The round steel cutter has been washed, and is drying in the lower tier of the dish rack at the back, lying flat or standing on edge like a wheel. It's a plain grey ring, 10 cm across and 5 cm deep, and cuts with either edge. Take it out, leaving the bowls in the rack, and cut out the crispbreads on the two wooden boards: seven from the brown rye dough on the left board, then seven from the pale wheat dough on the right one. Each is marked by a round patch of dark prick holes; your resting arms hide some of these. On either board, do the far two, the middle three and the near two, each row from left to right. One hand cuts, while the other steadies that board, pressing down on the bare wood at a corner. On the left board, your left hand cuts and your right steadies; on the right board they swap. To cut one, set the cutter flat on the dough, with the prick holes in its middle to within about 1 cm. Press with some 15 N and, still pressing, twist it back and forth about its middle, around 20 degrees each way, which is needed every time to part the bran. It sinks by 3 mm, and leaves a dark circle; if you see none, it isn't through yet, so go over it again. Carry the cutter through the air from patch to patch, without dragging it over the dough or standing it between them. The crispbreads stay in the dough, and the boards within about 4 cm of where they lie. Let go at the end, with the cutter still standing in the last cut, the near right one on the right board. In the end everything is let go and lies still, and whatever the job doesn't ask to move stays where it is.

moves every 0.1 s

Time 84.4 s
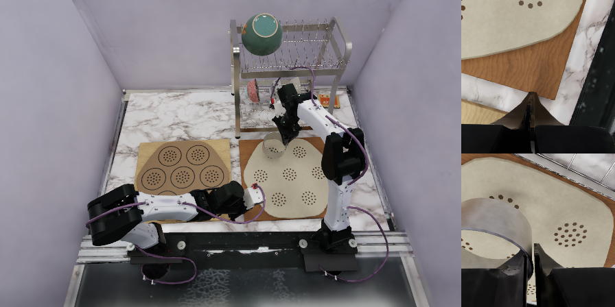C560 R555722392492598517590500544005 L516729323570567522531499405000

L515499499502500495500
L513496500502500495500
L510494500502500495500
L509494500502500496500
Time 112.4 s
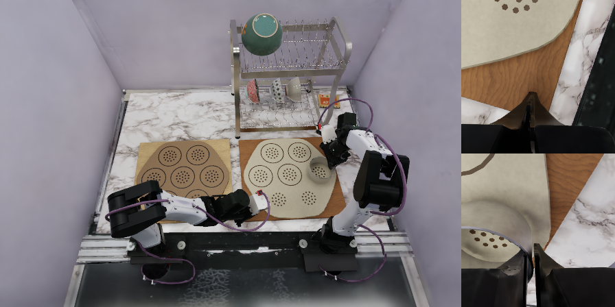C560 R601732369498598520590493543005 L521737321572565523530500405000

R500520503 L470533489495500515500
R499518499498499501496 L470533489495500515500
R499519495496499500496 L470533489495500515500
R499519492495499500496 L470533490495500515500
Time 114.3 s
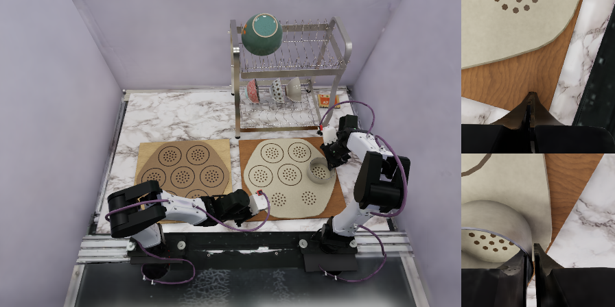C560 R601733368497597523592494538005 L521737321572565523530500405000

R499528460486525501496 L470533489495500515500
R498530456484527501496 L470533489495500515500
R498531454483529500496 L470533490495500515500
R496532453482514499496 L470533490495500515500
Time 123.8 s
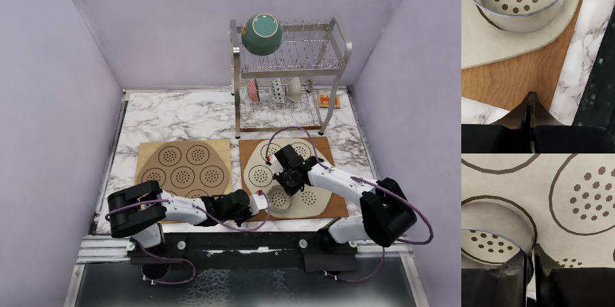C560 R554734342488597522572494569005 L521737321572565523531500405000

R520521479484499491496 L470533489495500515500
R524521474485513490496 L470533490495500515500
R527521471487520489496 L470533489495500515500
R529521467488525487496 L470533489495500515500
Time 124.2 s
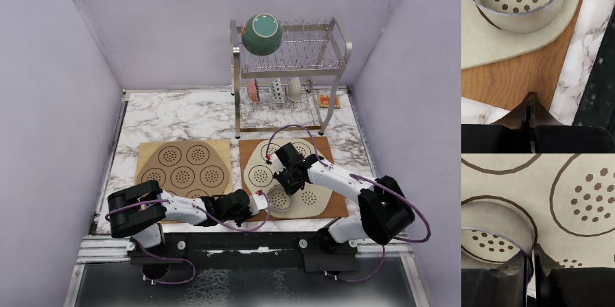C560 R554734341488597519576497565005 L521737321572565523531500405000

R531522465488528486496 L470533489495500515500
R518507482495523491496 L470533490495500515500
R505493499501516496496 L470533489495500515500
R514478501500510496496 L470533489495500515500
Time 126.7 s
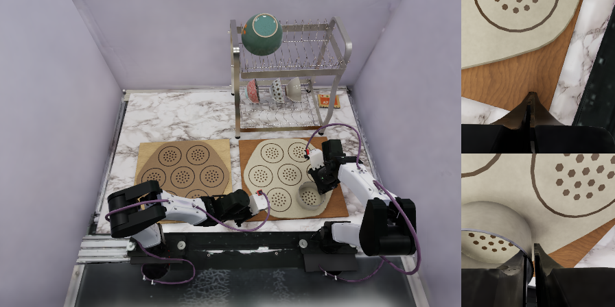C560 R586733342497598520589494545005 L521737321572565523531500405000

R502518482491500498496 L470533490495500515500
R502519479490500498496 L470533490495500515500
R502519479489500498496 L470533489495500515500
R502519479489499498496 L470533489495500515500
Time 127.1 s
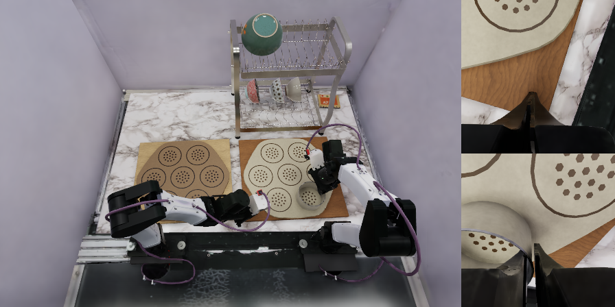C560 R586733342497598521589494545005 L521737321572565523531500405000

R502519479489499498496 L470533489495500515500
R502518479489499498496 L470533489495500515500
R502518479489500498496 L470533489495500515500
R502519479489500498496 L470533490495500515500
R502519479489500498496 L470533489495500515500
R502519479489499498496 L470533490495500515500
R502519479489499498496 L470533490495500515500
R502516480492507500496 L470533489495500515500
R503512481496515501496 L470533489495500515500
R504513477495522500496 L470533489495500515500
R505513475494526500496 L470533489495500515500
R506514471492528499496 L470533489495500515500
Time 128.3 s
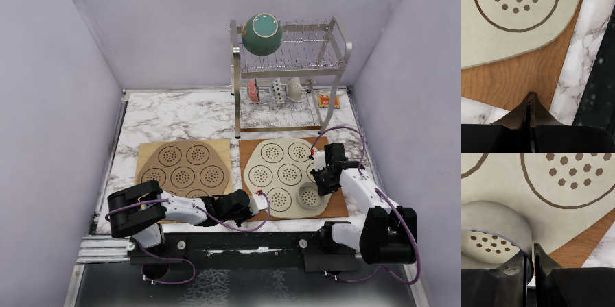C560 R586733340498597524595494530005 L521737321572565523531500405000

R505516468490529498496 L470533490495500515500
R505518466489515495496 L470533489495500515500
R505518465486500493496 L470533489495500515500
R504517471486487493496 L470533489495500515500
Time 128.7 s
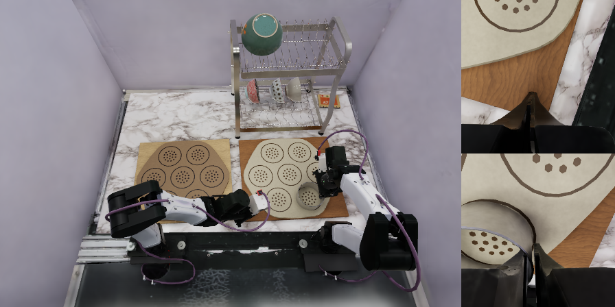C560 R587734338502597526599494515005 L521737321572565523531500405000

R504518474485478494496 L470533489495500515500
R503518477485473495496 L470533489495500515500
R503517479485469496496 L470533489495500515500
R502516481485467496496 L470533490495500515500
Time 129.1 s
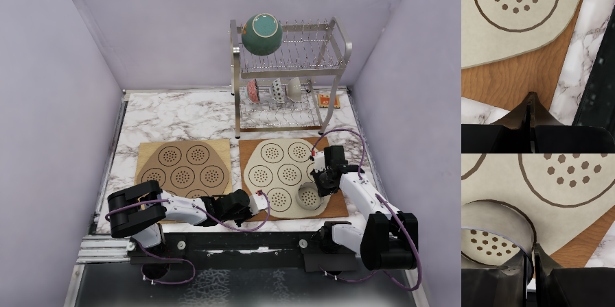C560 R586734340498596528594492533005 L521737321572565523531500405000

R501516482485466496496 L470533490495500515500
R501515483486466495496 L470533489495500515500
R501515483486466496496 L470533489495500515500
R500515483486466495495 L470533489495500515500
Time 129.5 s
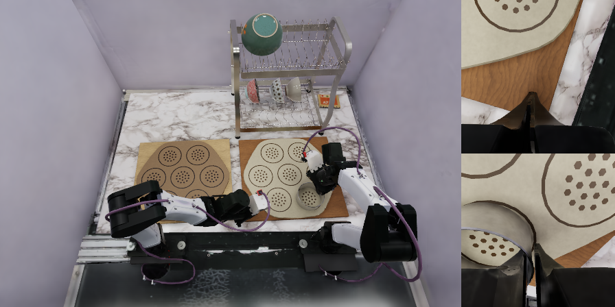C560 R584734343492596525582492557005 L521737321572565523531500405000

R500516483486466495495 L470533489495500515500
R501515482486482497495 L470533490495500515500
R502515480485497499495 L470533489495500515500
R506515476485510498495 L470533489495500515500
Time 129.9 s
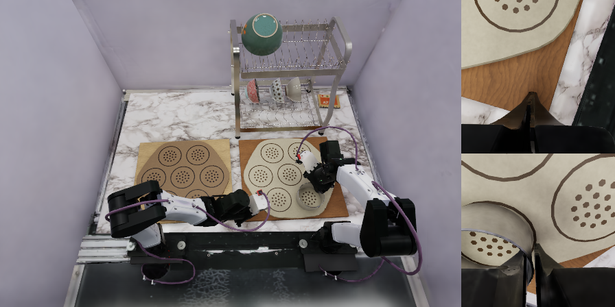C560 R583734344488597523571492570005 L521737321572565523531500405000

R508515473486517498495 L470533489495500515500
R508514472487518498495 L470533489495500515500
R508516470487520497496 L470533489495500515500
R509517469487522497496 L470533489495500515500
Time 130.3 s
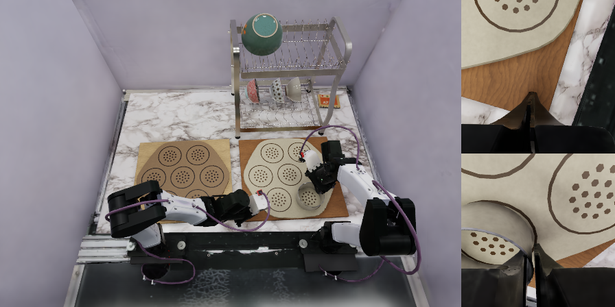C560 R584734343490597522580495560005 L521737321572565523531500405000

R508517469488520497496 L470533490495500515500
R507517471487515497496 L470533489495500515500
R506516472487510497496 L470533489495500515500
R505516474487506497496 L470533489495500515500
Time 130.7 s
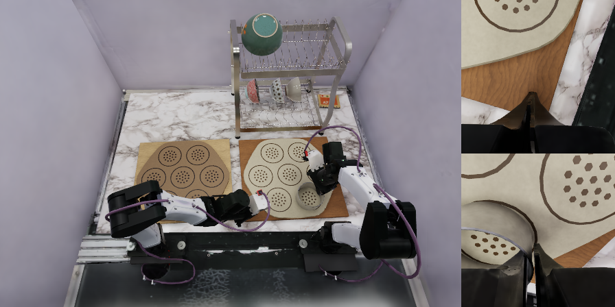C560 R585734342493597523587495550005 L521737321572565523531500405000

R504516474487505498496 L470533489495500515500
R504517474487504498496 L470533489495500515500
R504517474487504498496 L470533489495500515500
R504516474487503498496 L470533489495500515500
R504516474487503498496 L470533490495500515500
R504507487493503497496 L470533489495500515500
R504498499499503497496 L470533489495500515500
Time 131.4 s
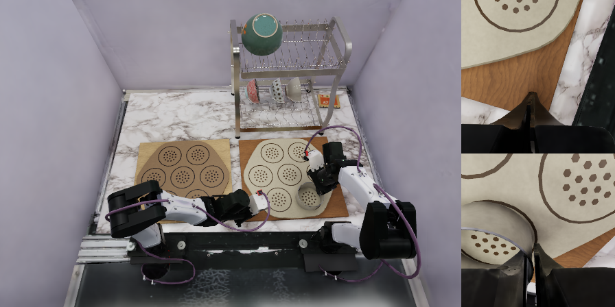C560 R585734342493597523587495548005 L521737321572565523531500405000

R504498500499503497496 L470533489495500515500
R505498500499503497530 L470533489495500515500
R505499500499503497530 L470533489495500515500
R505498500499503497527 L470533489495500515500
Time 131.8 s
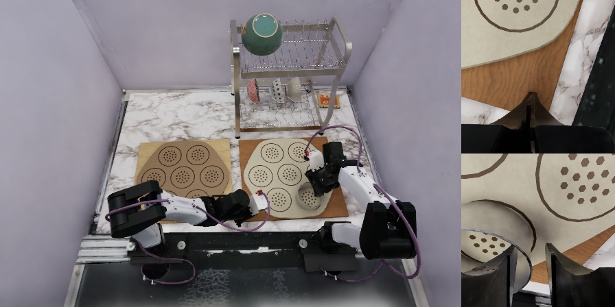C560 R585734342495597523588494547033 L521737321572565523531500405000

R503499500499502498500 L470533489495500515500
R503499500 L470533490495500515500
R502499500 L470533489495500515500
L470533489495500515500
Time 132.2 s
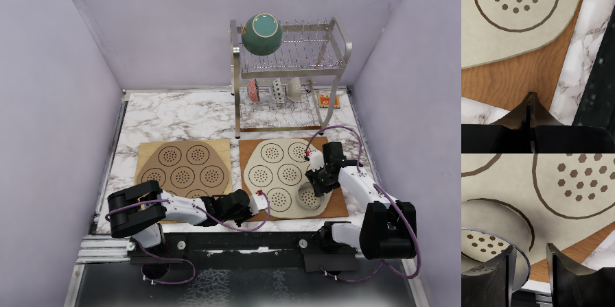C560 R586734341496597523589493546034 L521737321572565523531500405000

R500478501 L481517493497500510500
R500457502 L492500497499500504500
R507441507501500500509 L490486500499500502514
R515437507501500500509 L489473503500500500512
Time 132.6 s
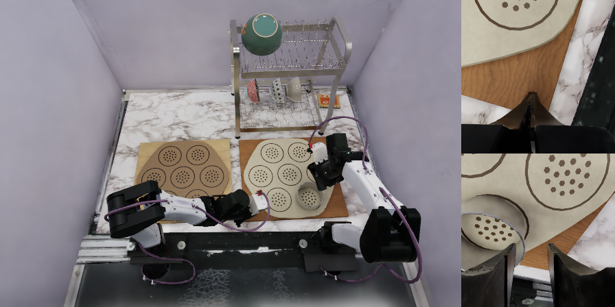C560 R587721345497596526589491544039 L520736320571566523531500405006

R528449505497499500524 L484463505500500500527
R537461504494498500518 L482458509501500499516
R527480501493495501513 L479463510500501501528
R511494497494493502500 L477473506499502503517
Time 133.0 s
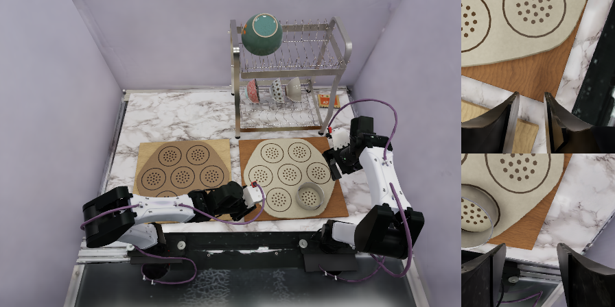C560 R599708349501597526591488539059 L517723324574562527534500406037

R498502494495492503500 L478482501498504505513
R493503495497493503500 L484490498498504505500
R494503498498495503500 L486491498499504504516
R495502500499495502500 L489490499499504502516
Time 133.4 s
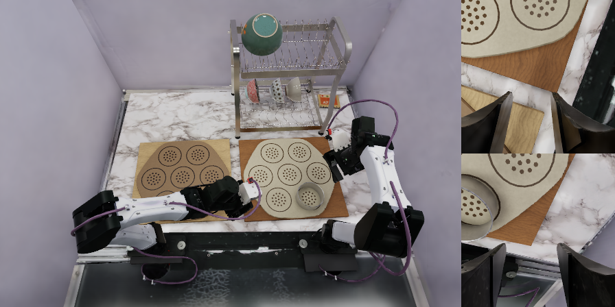C560 R599708347499597523590491543059 L512720324572565525533500406053

R495502501500496502500 L489488500499503501512
R496502501500497501500 L491486501
R497502501 L493485501500503500500
R499502501 L493487500500503500500
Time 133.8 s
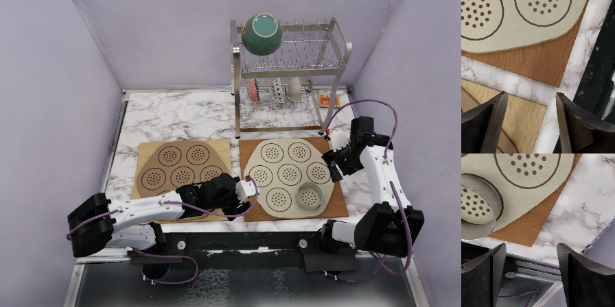C560 R597708347497597523589492546059 L510717325571565525533500406059

L493487501500503501500
L493489500500503500500
L495490500500503500500
L496493499500503500500
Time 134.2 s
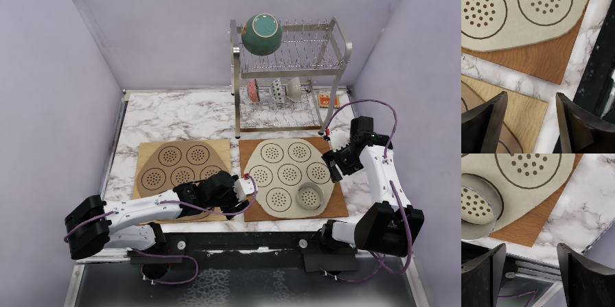C560 R597709347497597522588492546059 L509716325571566525533500406059

L497494498500503500500
L498494499500503500500
L499494499500503500500
L499494500
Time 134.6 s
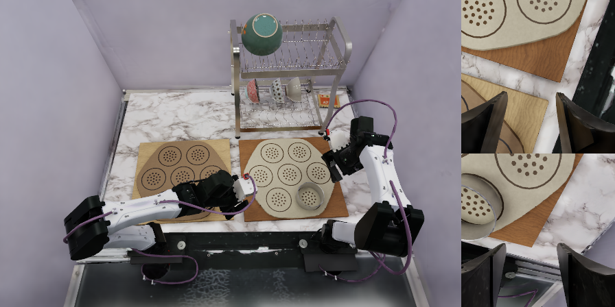C560 R597709347497597522588492546059 L509715325571566524532500405059

L500495500
hold
hold
hold
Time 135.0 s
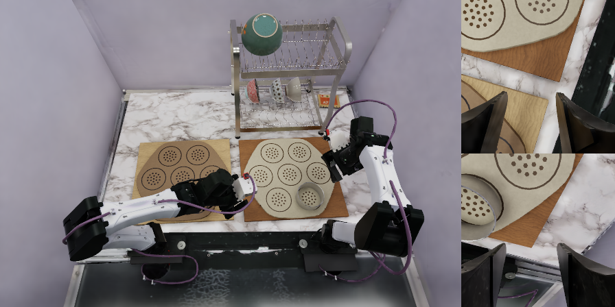C560 R597709348497597523588492546059 L509714325572566523530500405059

hold
hold
hold
hold
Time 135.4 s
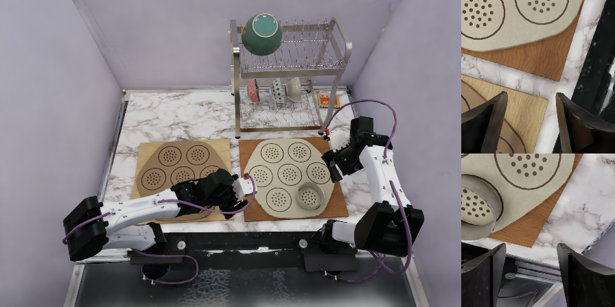C560 R597709348497597523588492546059 L508714325572566523530500405059

hold
hold
hold
hold
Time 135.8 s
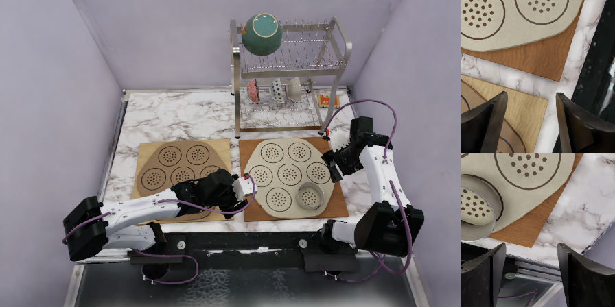C560 R597709348497597523588492546059 L508714325572566523530500405059

hold
hold
hold
hold
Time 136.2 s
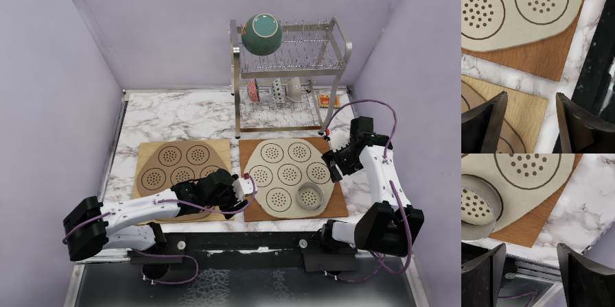C560 R597709348497597523588492546059 L509714325572566523530500405059

done
